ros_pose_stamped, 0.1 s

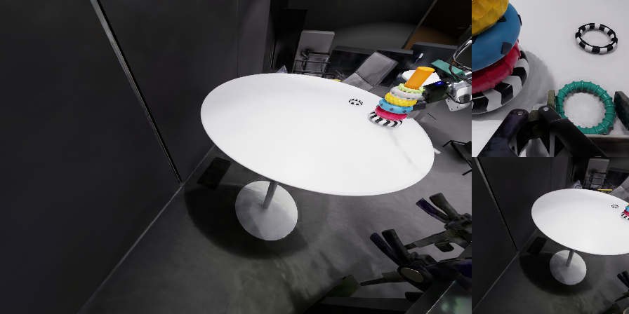R 622 -379 13, 56 60 -57, 74 -68 1, 64. Camera 351 492 328, 62 -30 -73, -43 -90 1
pose: {position: {x: 0.6221, y: -0.3795, z: 0.0129}, orientation: {x: -0.811, y: -0.358, z: -0.425, w: 0.183}}
gripper: {position: 0.0639}

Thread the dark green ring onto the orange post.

pose: {position: {x: 0.6208, y: -0.3771, z: 0.0188}, orientation: {x: -0.810, y: -0.360, z: -0.424, w: 0.186}}
gripper: {position: 0.0447}
